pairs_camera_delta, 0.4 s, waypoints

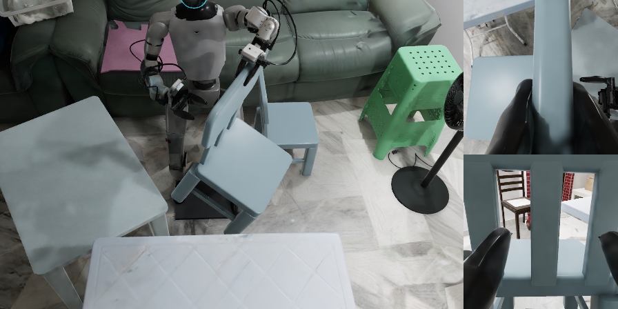R -119 -157 1501, 87 39 -31, -50 68 -53, 73. L 29 -226 1301, -46 84 27, -86 -50 11, 23. Camera 2011, 3 -61 -79

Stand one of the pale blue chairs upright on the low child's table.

R: position x=+126 y=+48 z=-53 rotation rx=-1.2 ry=-0.8 rz=-3.8 grip=-1 | L: position x=-2 y=+0 z=-1 rotation rx=+0.9 ry=-1.8 rz=-1.0 grip=-23
